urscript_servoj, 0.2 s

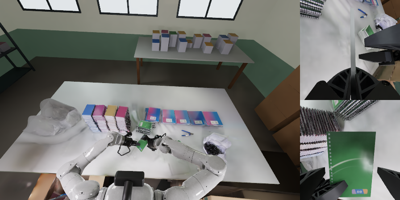R joints 4 -28 -23 -120 171 0 -28, 405 -42 190, 36 61 -71, -36 -61 -71, 89. L joints 52 -42 -42 -108 -125 52 26, 393 0 182, 12 -78 -62, -36 -61 71, 6. Camera -57 -70 1206, 69 0 -72, 3 -100 3
servoj([0.0736, -0.4962, -0.4043, -2.0910, 2.9913, -0.0005, -0.4885]) # right
rq_move(4) # right
servoj([0.8998, -0.7302, -0.7294, -1.8838, -2.1810, 0.9105, 0.4581]) # left
rq_move(238) # left

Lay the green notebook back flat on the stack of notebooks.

servoj([0.0183, -0.5254, -0.3678, -2.0630, 2.9722, -0.0070, -0.4903]) # right
rq_move(0) # right
rq_move(255) # left
